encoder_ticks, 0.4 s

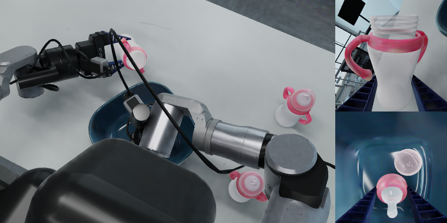R joints -85 -20 90 -92 -67 59 -54, 292 94 47, 9 27 -96, 88 -48 -5, 60. L joints -18 59 -37 -76 -6 -29 85, 481 250 107, 70 -65 -30, -60 -32 -73, 60. Camera 90 -62 1037, 28 14 -95, 44 -90 0
1085,1817,3073,1000,1285,2714,1438,60,1842,2724,1626,1184,1981,1723,3010,60

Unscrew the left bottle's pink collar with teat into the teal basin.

1094,1832,3076,1026,1280,2707,1428,20,1842,2724,1626,1184,1981,1723,3010,19
